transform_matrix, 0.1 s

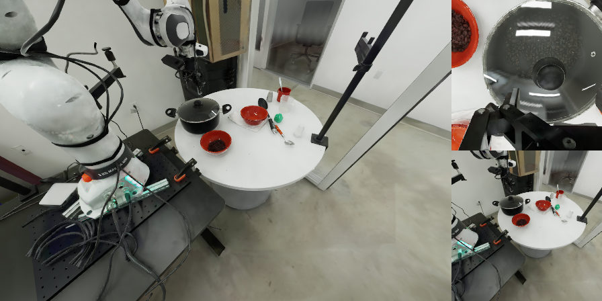R 468 172 222, -1 1 -100, 5 100 1, 88. Camera 53 -462 595, 46 47 -76, 69 -73 -3
matrix: -0.999 0.047 -0.010 0.468 0.047 0.999 0.014 0.172 0.010 0.013 -1.000 0.222; gripper: 0.088

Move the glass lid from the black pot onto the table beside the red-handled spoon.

matrix: -0.999 0.054 0.001 0.473 0.054 0.999 0.002 0.176 -0.001 0.003 -1.000 0.214
